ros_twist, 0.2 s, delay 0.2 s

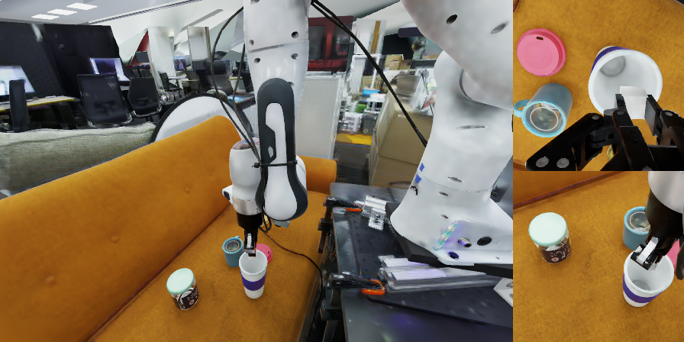R 418 14 225, 0 1 -100, -17 98 1, 24. Camera 279 424 732, 24 -85 -48, -97 -25 -4

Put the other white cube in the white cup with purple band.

twist: {linear: {x: -0.002, y: -0.005, z: -0.079}, angular: {x: 0.00, y: 0.00, z: 0.00}}
gripper: {position: 0.014}
